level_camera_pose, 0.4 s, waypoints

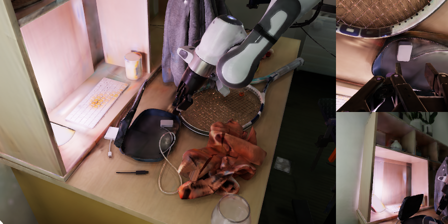R 29 673 817, -43 90 -1, 2 0 -100, 38. Camera 761, 0 65 76, 100 0 0
R507668454457590499502500400038

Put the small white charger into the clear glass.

R501684456457590500501501400038
